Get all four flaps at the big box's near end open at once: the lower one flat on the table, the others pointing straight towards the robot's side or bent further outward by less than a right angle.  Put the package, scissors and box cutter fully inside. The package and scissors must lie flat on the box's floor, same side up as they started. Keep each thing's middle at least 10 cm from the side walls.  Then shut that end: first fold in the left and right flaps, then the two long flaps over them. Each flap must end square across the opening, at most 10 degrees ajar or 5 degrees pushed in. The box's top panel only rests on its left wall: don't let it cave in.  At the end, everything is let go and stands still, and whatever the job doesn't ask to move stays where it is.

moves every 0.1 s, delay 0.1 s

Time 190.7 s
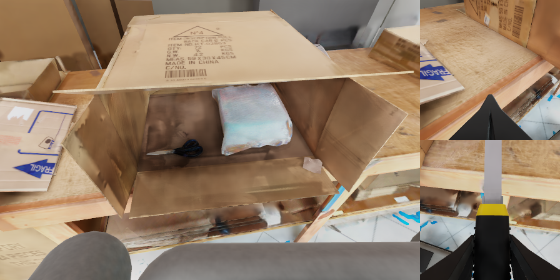C546 R648604314475564573595502531034e596588218 L375608300548526584587499451000e431591214

B481504511
B482504511
B482503510
B482503510
B482503510
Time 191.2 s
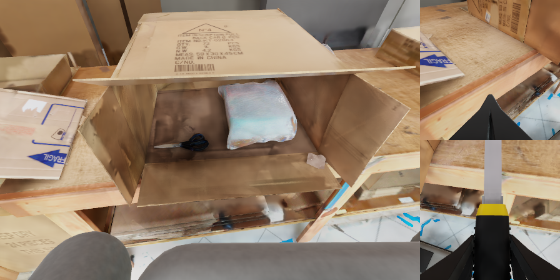C545 R652604316475564573595502531034e600589220 L379608304549526584587499450000e434591217

B481503511
B481503511
B481503511
B481503510
B481503511
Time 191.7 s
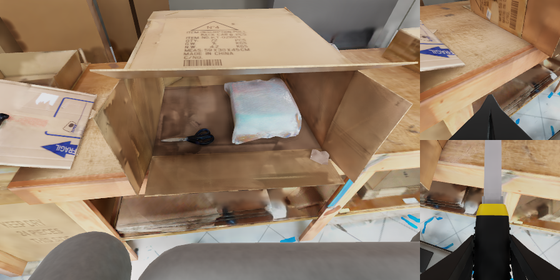C546 R652605314475564573595502531034e599589218 L378609300548526584587499450000e434592214

B482503511
B482503511
B482503511
B481503510
B481502510
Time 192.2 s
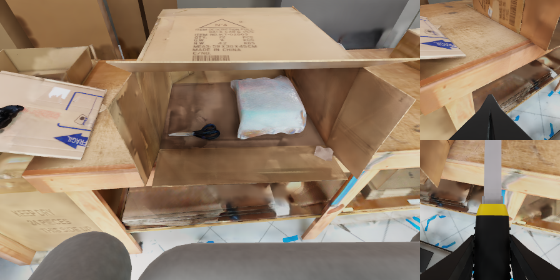C546 R653604315475564573595502532034e601588220 L379608301548526584587499451000e435590216

B486502507
B491501504
hold
hold
hold
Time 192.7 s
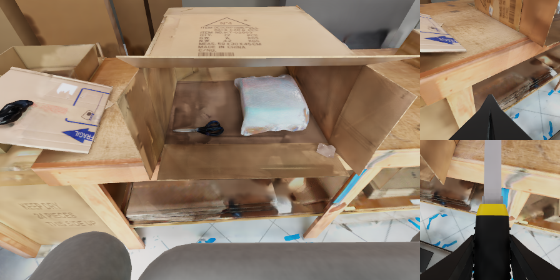C544 R654604313476564573595502530034e599589218 L380608304549526583586499449000e435591217

hold
R485501497504495501490 L508497506500501501500
R470502494507490502490 L515496511500502501500
R467504493506489504490 L516495512501503500500
R467505491505489505490 L514496510
R463504492506488504490 L516497511500502499500
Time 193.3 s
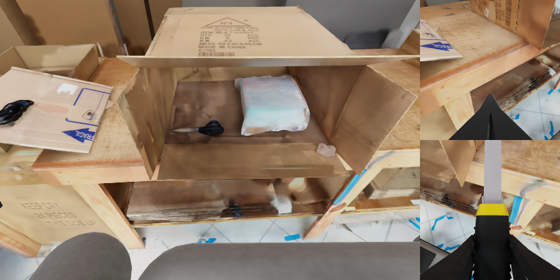C544 R644605311465558574590501543034e594591215 L384606308551526582585501447000e435591217

R465503494506489504490 L517497511499503500500
R466505493505489505490 L515497511499503499500
R462505493506487506490 L517497512
R464504494506488506490 L516497511500502500500
R466504495505490506490 L516497511500503500500
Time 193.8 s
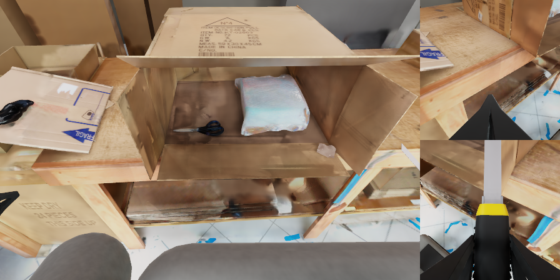C544 R627606308447547570580500560034e588594211 L393603314555526579582501442000e436591216

R462504497505489506490 L516498511500503499500
R464502499505489505490 L516497511
R466502504504491505490 L516496511500502500500
R464501510503492505490 L517496512500503500500e504504505
R464500511503493505490 L516497511e504505506
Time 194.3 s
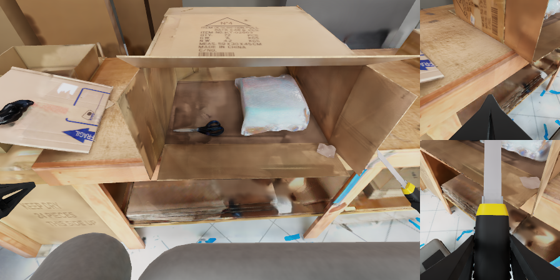C544 R611608309433539563569501572034e584596209 L400602319559526577579500439000e436592217

R469498515503496504490 L514496511500502499500
R470499520503497504490 L515496510500502500500
R467500523502496504490 L516497512500503500500
R480498516501498502490 L510497508
R480498516501499502490 L510498508
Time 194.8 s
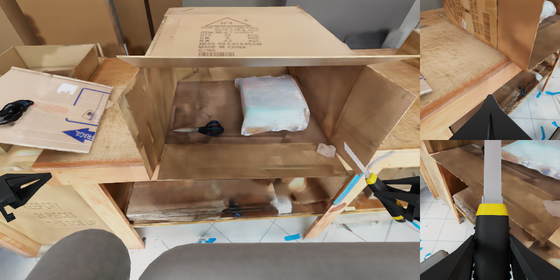C544 R598608316427533560564502577034e583597210 L406601323562525574577500436000e437593218

R475500520501499503490 L512496510500502500500
R466500525502497504490 L516496511500503500500
R479498517 L510497508
R480498517501498501490 L511496509500502500500
R475500521501498502490 L513497510499503500500
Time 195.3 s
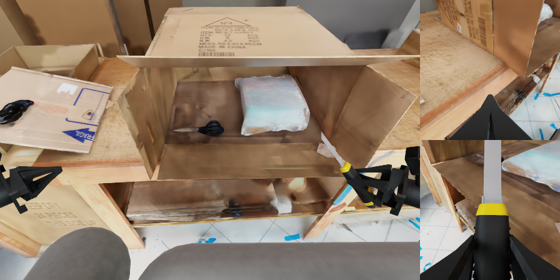C544 R587608325425529559562502578034e584599214 L411600327564525573575500434000e436593219

R466499525501497503490 L516496512499503501500
R479497516 L510495509e501502506
R480497517501499501490 L511496509500502500500e502503507
R475499521501499502490 L513496510501502499500
R467499525501498503490 L517496511500503499500
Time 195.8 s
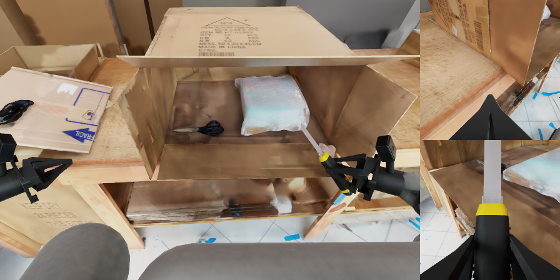C544 R574609335422525557560503580034e585601220 L418598332567526570572500431000e436594222

R480497517 L511497507
R481496518500501500490 L510496508500502501500
R477498523499503499490 L512497510
R468496527500503500490 L516496512500503500500
R481494518e508497513 L511496508
